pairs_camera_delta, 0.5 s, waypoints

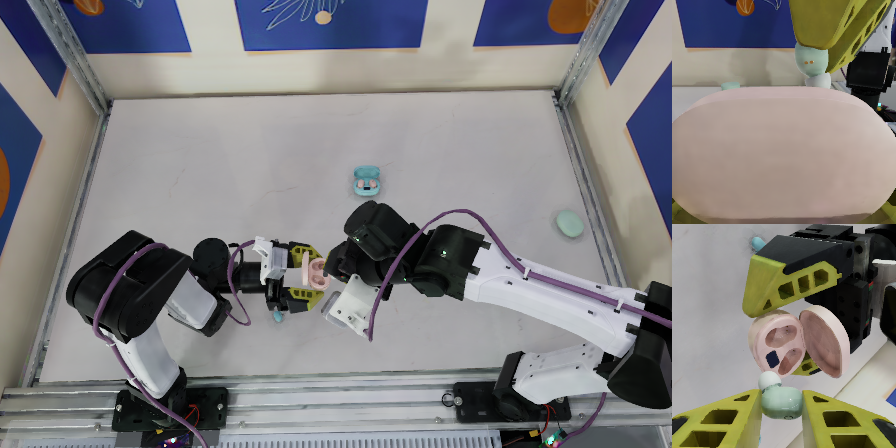R 3 77 833, -56 14 82, -75 -51 -42, 20. L -30 95 896, 100 -1 -1, 0 86 -52, 58. Camera 959, -2 -51 -86

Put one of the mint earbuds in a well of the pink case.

R: position x=-14 y=+4 z=+6 rotation rx=+1.0 ry=-0.9 rz=-0.8 grip=-3 | L: position x=+0 y=-1 z=+1 rotation rx=+0.3 ry=+0.1 rz=-0.1 grip=-11
